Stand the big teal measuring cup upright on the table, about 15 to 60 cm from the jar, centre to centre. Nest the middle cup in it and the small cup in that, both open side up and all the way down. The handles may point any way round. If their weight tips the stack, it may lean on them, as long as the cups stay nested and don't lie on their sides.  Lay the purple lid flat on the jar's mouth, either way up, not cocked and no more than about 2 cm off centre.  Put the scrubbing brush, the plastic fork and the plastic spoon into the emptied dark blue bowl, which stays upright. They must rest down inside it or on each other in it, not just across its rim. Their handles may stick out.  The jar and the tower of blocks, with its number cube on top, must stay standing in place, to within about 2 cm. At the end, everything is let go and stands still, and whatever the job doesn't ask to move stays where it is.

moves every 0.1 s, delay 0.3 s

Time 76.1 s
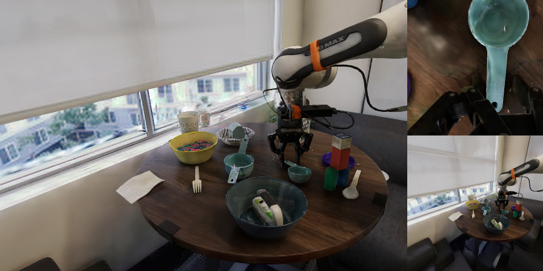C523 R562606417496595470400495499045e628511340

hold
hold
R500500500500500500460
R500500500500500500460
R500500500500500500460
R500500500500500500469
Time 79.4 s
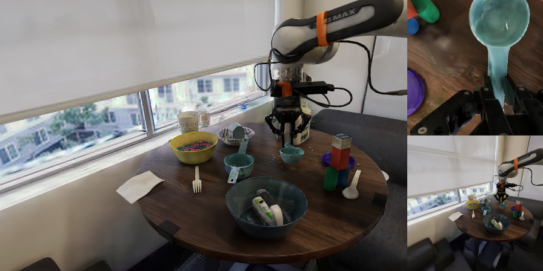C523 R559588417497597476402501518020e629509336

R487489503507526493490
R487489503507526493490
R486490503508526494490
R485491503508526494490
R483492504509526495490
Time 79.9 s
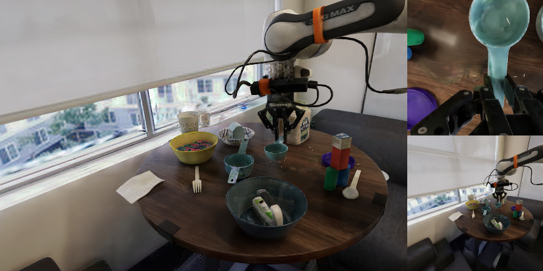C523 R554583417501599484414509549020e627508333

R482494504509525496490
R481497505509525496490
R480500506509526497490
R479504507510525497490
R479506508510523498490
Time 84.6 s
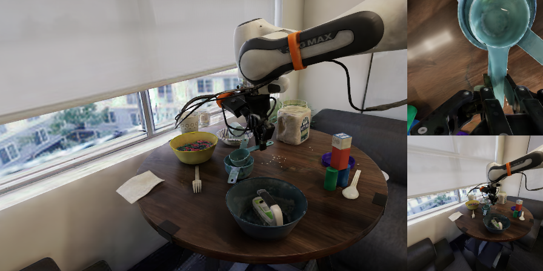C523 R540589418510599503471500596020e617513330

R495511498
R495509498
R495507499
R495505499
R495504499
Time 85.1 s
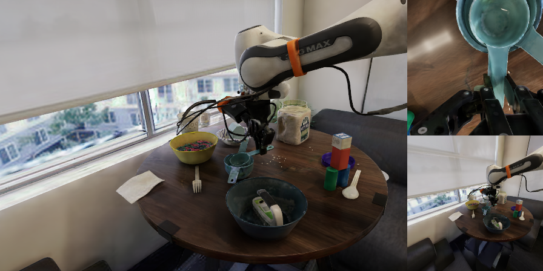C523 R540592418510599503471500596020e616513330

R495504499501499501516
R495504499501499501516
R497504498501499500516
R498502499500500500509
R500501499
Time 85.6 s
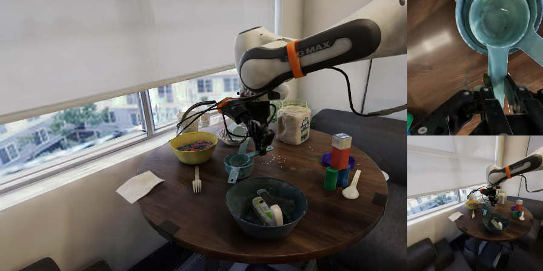C523 R539593418509599504471499596024e616513330

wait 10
R501491501
R501481501
R497468500501498500500
R495457498501495499500
R487459495501488499500
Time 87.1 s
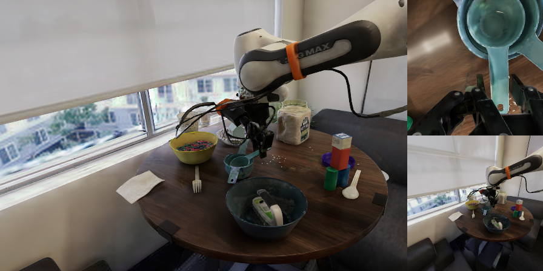C523 R538593418509600504470499596036e616513329

R479465493502481498500
R475477491502476498506
R473486492503474497506
R472493494503473496500
R471497496504473496500
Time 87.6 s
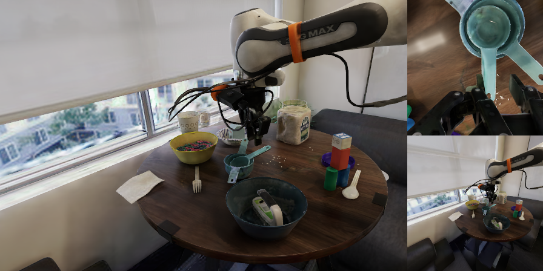C523 R533582417506600507461496592037e616513329

R470500497504473496500
R469501498505474496500
R468502499505473496500
R468504500506473496500
R468506500506473496500
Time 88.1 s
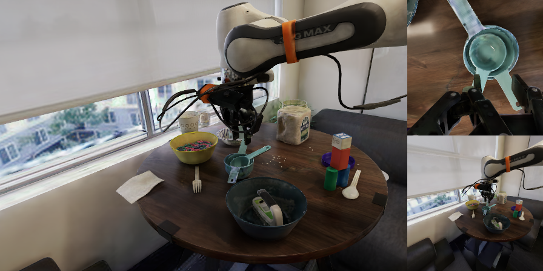C523 R523579413504599512434494575042e613515329

R468508501506473496500
R468509500506473495500
R468510500507473495500
R469511500507474495500
R469512500507474495500
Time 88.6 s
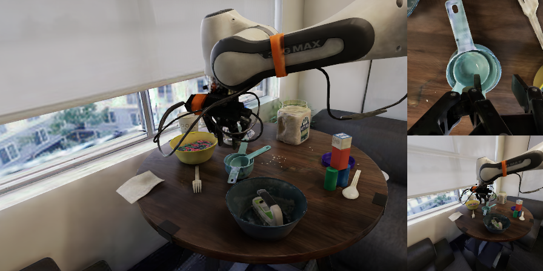C523 R513582411503598518413494550042e609519329

R469513500507474495500
R470512500506475495500
R476509501505481495500
R479508502504485496500
R481506503504488497500
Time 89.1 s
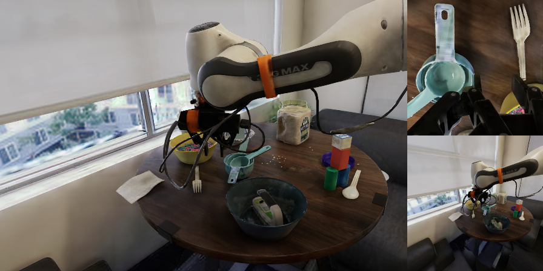C523 R503587409501597524402496520042e604524329

R482506503504490497500
R484505502504492498500
R485504502503493498500
R486504502503494498500
R487503502503495498500
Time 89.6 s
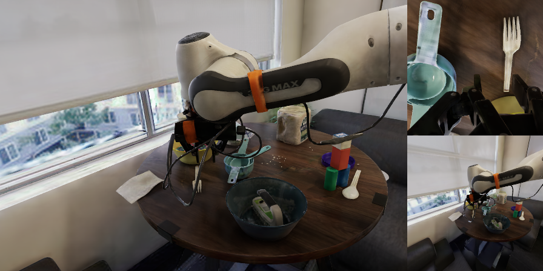C523 R497590408500596527400498505042e601529329

R490503502503496498500
R491502501502497498500
R492502501502497498500
R494500501502498498500
R497500500501498497500
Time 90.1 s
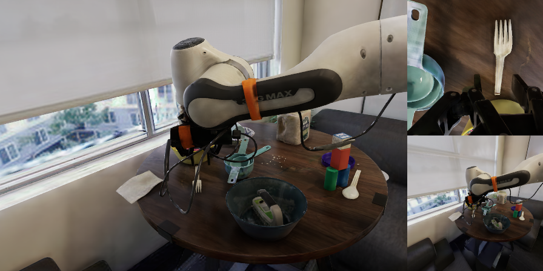C523 R493592408499596528400498502042e598533330

R498499500501498497500
R499499500501498497500
R500499500501498497500
R500500500501498498500
hold
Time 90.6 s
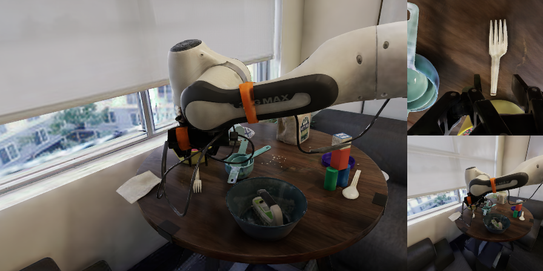C523 R491593408499596529400498501042e597535330

hold
hold
hold
hold
hold
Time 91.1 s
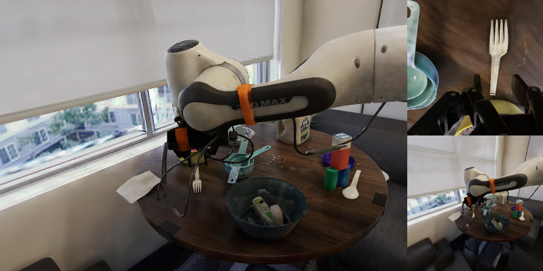C523 R491593408500596529400500499042e596537331

R501508503
R501517506500499500500
R500525509
R500529511
R499527512501498501500
R499519510
R499514508
R499511507
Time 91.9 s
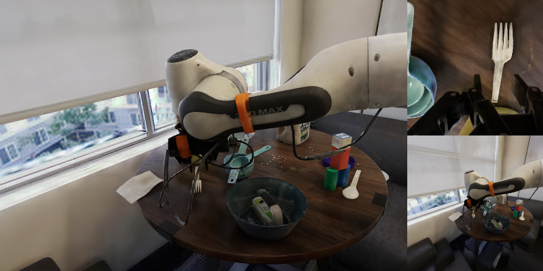C523 R491599409501596529400502499042e596539331

R499511507
R499509506
R499510506
R499509506
R499509506
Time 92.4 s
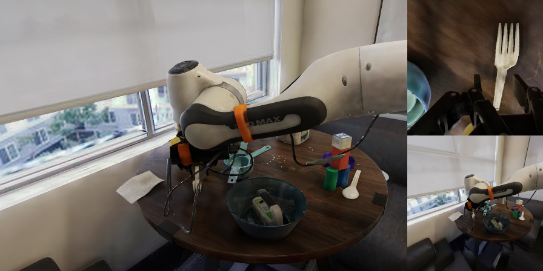C523 R491604411501596530400502497042e595540332

R500509506
R500508506
R500507506
R500505505
R499504505
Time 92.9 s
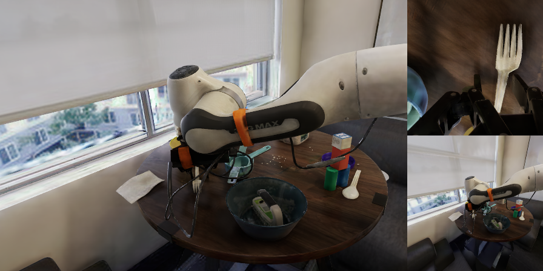C523 R491606412501596530400502497042e595541332

R499503504
R499503504
R499502504
R499502504
R500502503
R501501502
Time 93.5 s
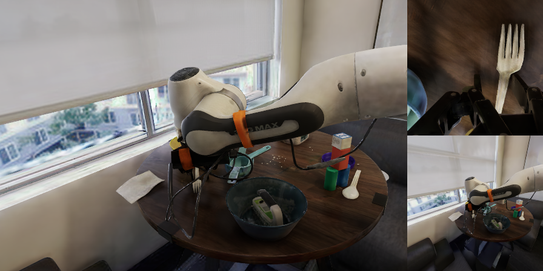C523 R491607412501595530400502497042e595542333

R502501500
R503501498
R503501498
R503501498
R502501497
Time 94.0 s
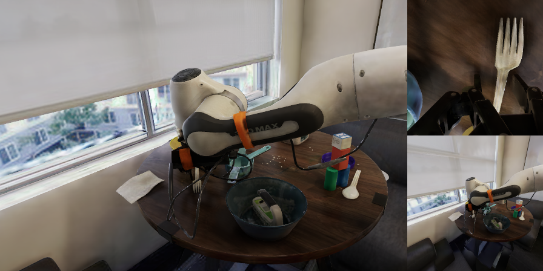C523 R490607414499595531400500497042e595541333

R502501498
R501501498
R501501498
R501501498
R501501498499500500460
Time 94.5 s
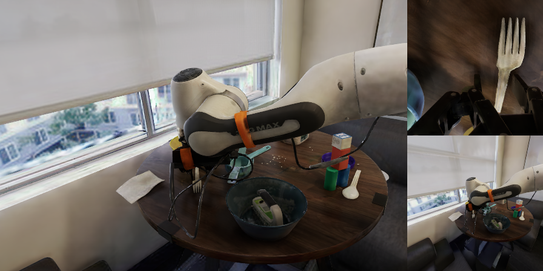C523 R491607414499595530400500497042e596540333

R500501498499500500460
R501501498499500500461
R501502498499500499470
R501502498499500499480
R500503499499500499488
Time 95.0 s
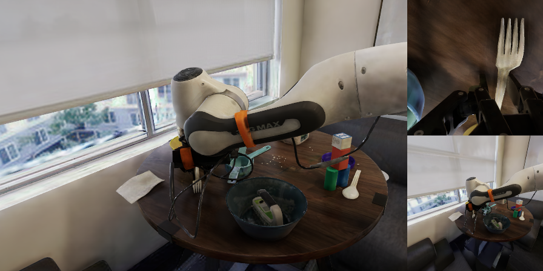C523 R491607414499595530400500497025e596540333

R500503499499500499488
R500502499499500500488
R500502499
R500502499
R500502499
R500502499
R501502495
R502501492
R503500488
R503500486
R503499484
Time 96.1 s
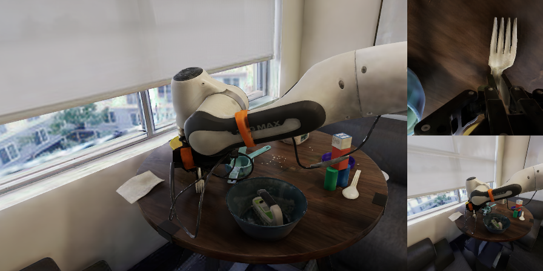C523 R491607413499595530400500497012e596540332

R502498484
R501492488
R499486492
R498473495
R498460498
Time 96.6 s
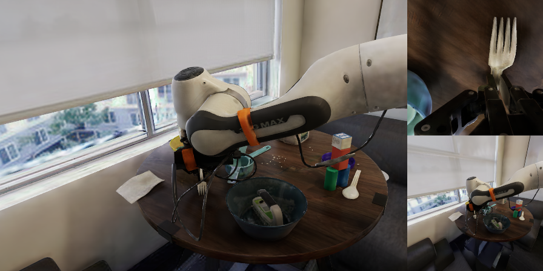C523 R493607410500596529400501496012e597536331

R498457499
R497457500
R495468500
R494479501
R494487501
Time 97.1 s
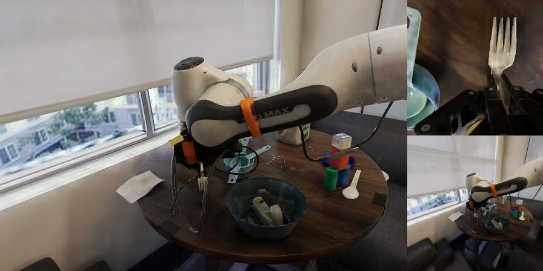C523 R493600408500596528400501496012e598533330

R494490502
R494490502
R494490502
R494491502
R495494501
